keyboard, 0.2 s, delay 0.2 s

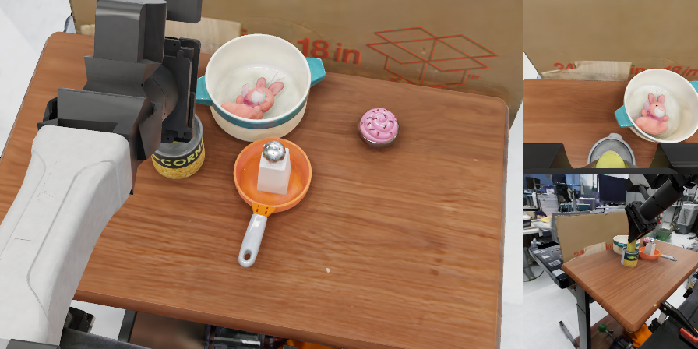R -103 698 434, 10 71 70, 99 0 -14, 27. Camera 798, 0 89 46, 100 0 0

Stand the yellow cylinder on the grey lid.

> f1 x7
